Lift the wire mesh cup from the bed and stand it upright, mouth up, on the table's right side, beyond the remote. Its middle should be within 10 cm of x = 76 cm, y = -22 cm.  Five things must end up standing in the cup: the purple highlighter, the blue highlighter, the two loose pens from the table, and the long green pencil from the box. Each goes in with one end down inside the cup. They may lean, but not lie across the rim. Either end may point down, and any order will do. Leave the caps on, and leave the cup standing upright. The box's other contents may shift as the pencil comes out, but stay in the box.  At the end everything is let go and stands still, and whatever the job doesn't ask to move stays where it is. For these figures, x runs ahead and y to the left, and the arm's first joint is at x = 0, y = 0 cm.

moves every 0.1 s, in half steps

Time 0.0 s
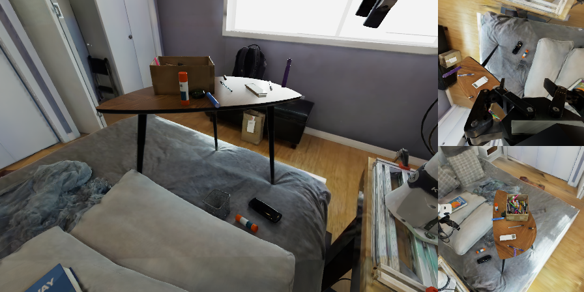C535 R563501343492597522464518409084e680458289

R485526504500514500500
R473552508500526502500
R447594517500548502500
R428628524498564502500
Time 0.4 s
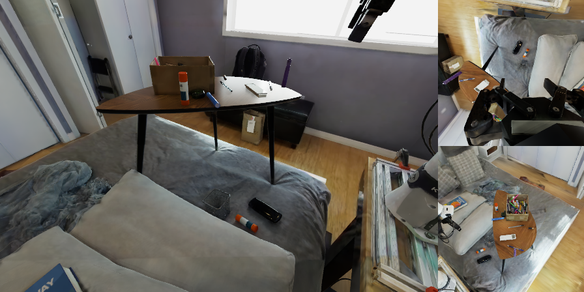C535 R560508344494597523452518414084e676456289

R415654528497576504500
R409670531497582504500
R409676529497584504500
R409678527495584503500
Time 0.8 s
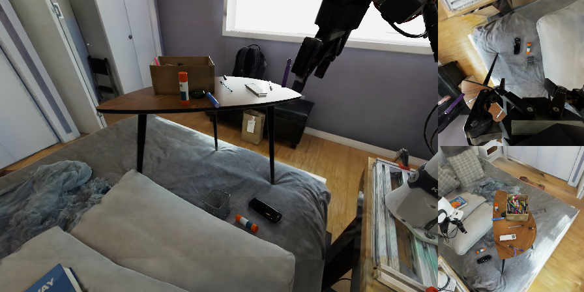C535 R548533349502597525422517440084e657449290

R410678523495582505500
R408678523497580506500
R409680525499576504488
R406678525499574504489
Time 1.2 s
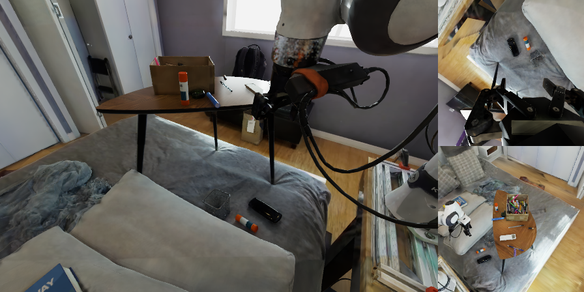C535 R538560353510597524405516475076e634444303

R402680520497572504483
R398684518497570506493
R397692516495568507486
R399698514495566507493
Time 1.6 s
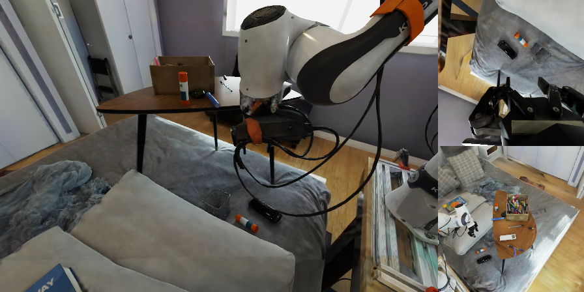C535 R528585356515596523401514508059e611449332

R405704517497564504486
R411706517500562502493
R413700518504560501488
R414694520506558501493
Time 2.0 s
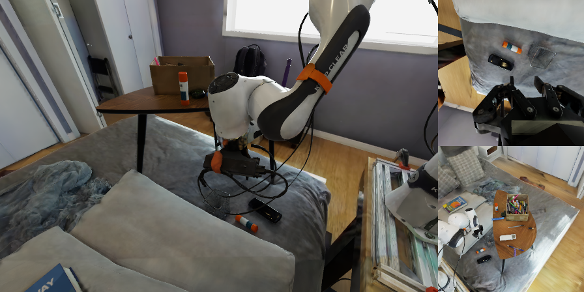C535 R519614358521596516408514537044e590467351

R420672521508550501489
R426654524510544501495
R436622523510536501494
R444598522510530503500
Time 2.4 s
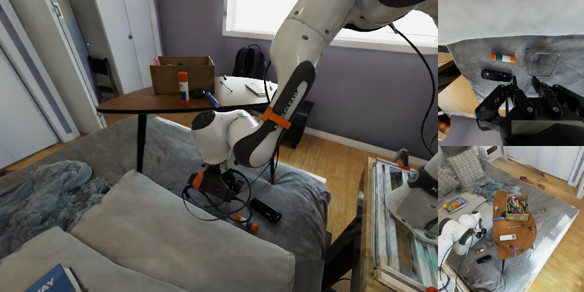C535 R512636359525596513419514556035e577486355

R457560518508520503500
R468530514506512503500
R476510511504506503500
R482500510504504503500
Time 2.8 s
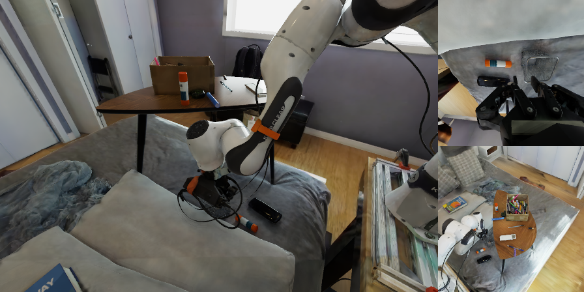C535 R509642360525596513422513561034e573493355

R487496508
R491498507
R493498505
R497500504
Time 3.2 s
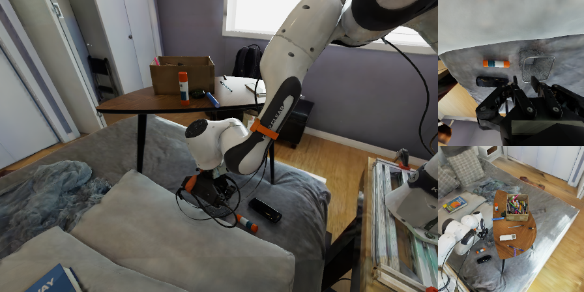C535 R507642361525596514422511562034e573493355

hold
hold
hold
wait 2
R505528509500498500500
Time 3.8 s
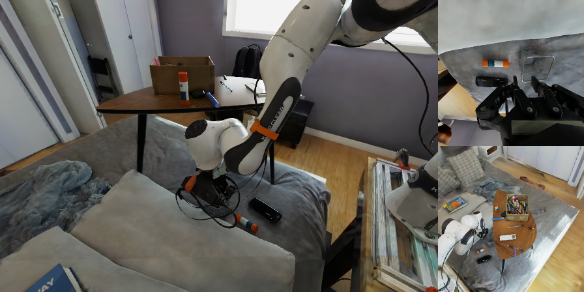C535 R507642361525596514422511562034e573494354

R508556515502496500500
R511584522502494502500
R508602525501490504500
R505596521501492506500
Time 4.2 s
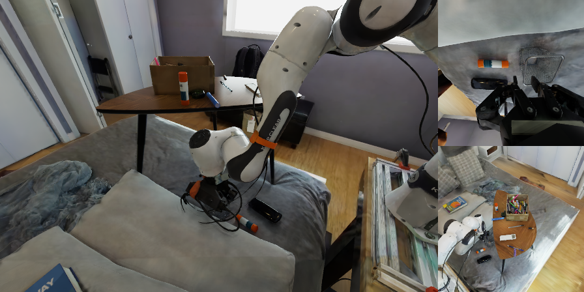C535 R511652364525595516422511561034e571499354

R502584516499494506500
R496562512499494504500
R493544509499496504500
R489526506501494504500
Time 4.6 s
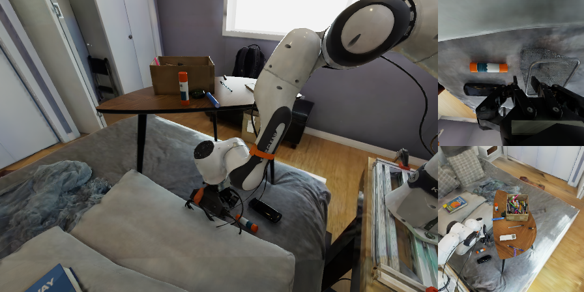C535 R512662366525595515421511561034e569507355

R487512504501494504500
R490506503501494504466
R490502503499496504466
R492502503499496504470
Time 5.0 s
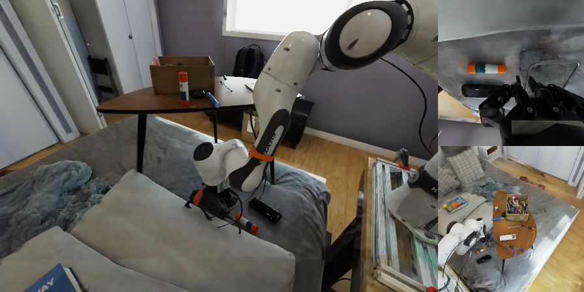C535 R512663366525595516421510560016e568508355

R493502503499496504479
R496502501499496504489
hold
hold
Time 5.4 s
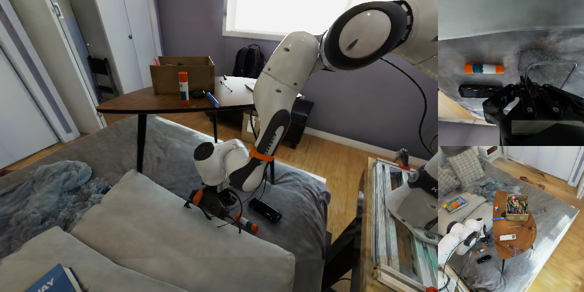C535 R511663366523596517420509559004e568508355

R502502498
R505500497
R505500497
R505480493
R508460489
R508426483
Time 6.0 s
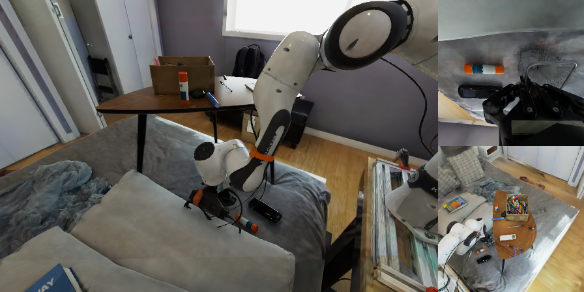C535 R510663366522596517420509559004e569507355

R511392477
R512362473
R518342470
R528346472499504496496e545366468
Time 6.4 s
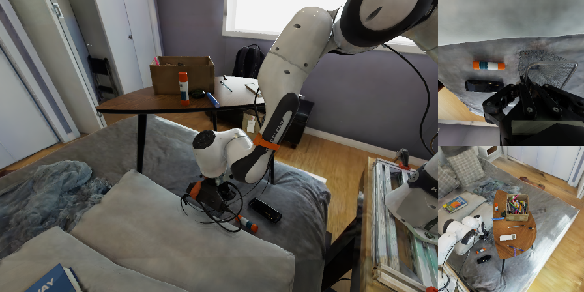C535 R508649363519597517419506558004e571496353

R536354473499504492496
R539392479499502490496
R537428483499500490496
R532456486499500492496
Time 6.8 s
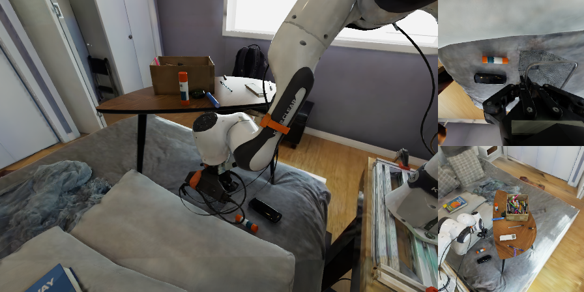C535 R509636362519597517419506559004e575485351

R530472488497500492496
R523478491497502492496
R519476493497502492496
R513474496499500494496
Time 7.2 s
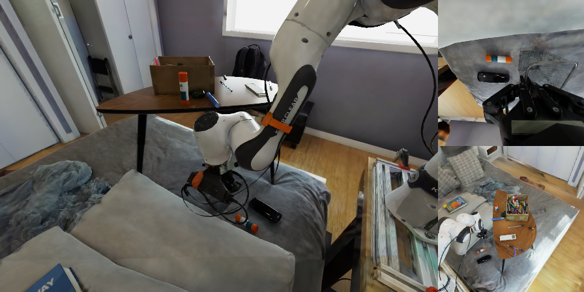C535 R511635361522596516420508559004e576484350

R508478497
R505486497
R504496499
hold
